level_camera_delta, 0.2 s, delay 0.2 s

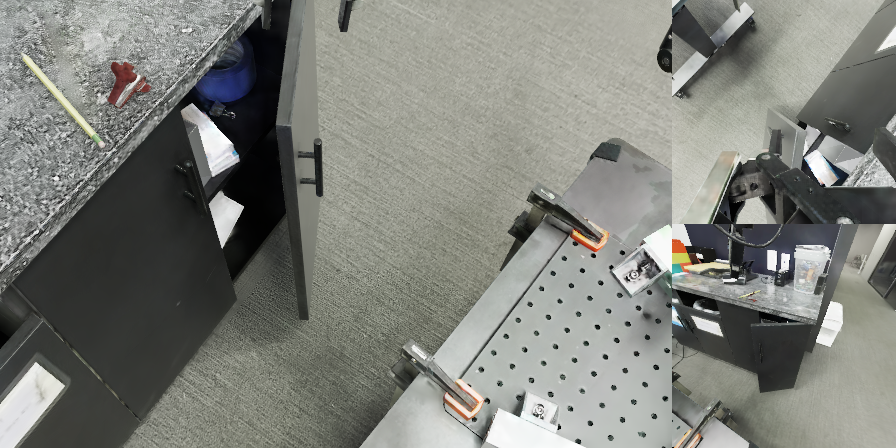R -32 630 544, -13 96 -27, -98 -16 -9, 75. Camera 817, 0 89 45, 100 0 0

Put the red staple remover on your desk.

R423529529497528504495
